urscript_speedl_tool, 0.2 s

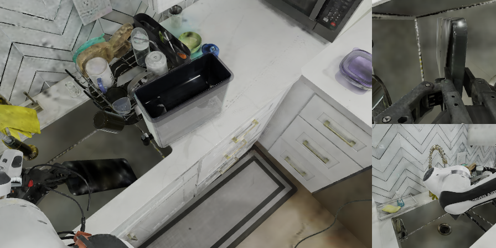R -384 829 220, 52 80 29, -67 60 -44, 20. Camera 1118, 0 89 45, 100 0 0

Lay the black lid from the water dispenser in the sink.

speedl(in_tool([-0.008, 0.025, 0.091, 0.04, -0.01, 0.02]), a=5)
rq_move(254)
